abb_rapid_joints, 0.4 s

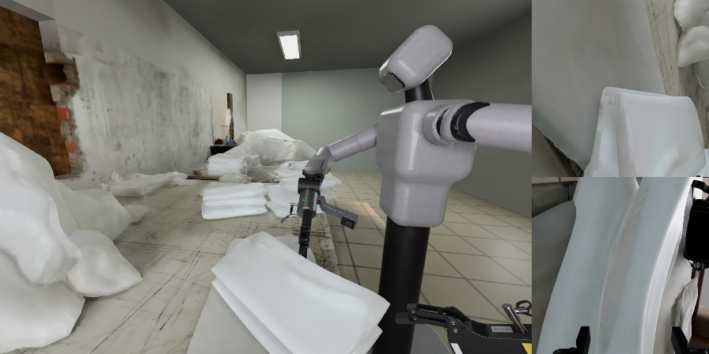R joints 63 6 -95 -79 -27 -8 19, 350 289 115, 9 85 -51, 4 51 86, 70. L joints 79 36 -58 -97 -122 58 -19, 179 499 124, 77 -38 -52, 47 -23 86, 70. Camera 350 794 426, 18 -96 -20, -98 -18 0
T_ROB_R: MoveAbsJ [63.3,6.1,-95.0,-79.4,-26.9,-7.7,18.8], vmax, fine, tool0;
T_ROB_R: g_MoveTo 69.7;
T_ROB_L: MoveAbsJ [78.7,36.2,-57.9,-96.9,-122.2,57.7,-19.0], vmax, fine, tool0;
T_ROB_L: g_MoveTo 69.5;

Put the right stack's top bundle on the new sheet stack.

T_ROB_R: MoveAbsJ [62.9,9.0,-95.6,-83.7,-27.4,-6.1,19.1], vmax, fine, tool0;
T_ROB_R: g_MoveTo 70.1;
T_ROB_L: g_MoveTo 70.4;
